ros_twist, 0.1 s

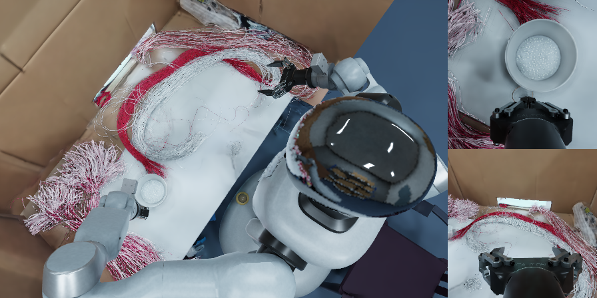R 303 -317 232, 80 24 -56, 27 -96 -2, 101. L 406 295 11, -1 0 -100, -88 -47 0, 3. Camera 108 173 1230, 15 -20 -97, -82 -57 -1

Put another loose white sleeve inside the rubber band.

right_twist: {linear: {x: 0.000, y: 0.000, z: 0.000}, angular: {x: 0.00, y: 0.00, z: 0.00}}
right_gripper: {position: 0.101}
left_twist: {linear: {x: 0.005, y: -0.001, z: -0.001}, angular: {x: 0.00, y: 0.00, z: 0.00}}
left_gripper: {position: 0.001}
